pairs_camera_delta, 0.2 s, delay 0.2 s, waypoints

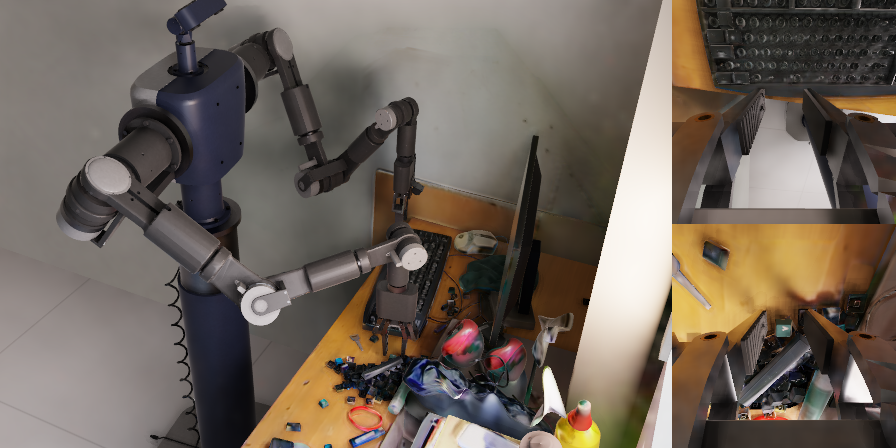R 138 298 1813, 1 83 56, 96 14 -22, 35. L 177 -11 2100, -1 82 57, -32 53 -78, 36. Camera 1300, 0 -83 -56

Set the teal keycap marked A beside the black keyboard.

R: position x=+0 y=-7 z=-5 rotation rx=-0.5 ry=-0.3 rz=+0.1 grip=+1 | L: position x=+0 y=+0 z=+0 rotation rx=+0.1 ry=+0.2 rz=-0.2 grip=+1
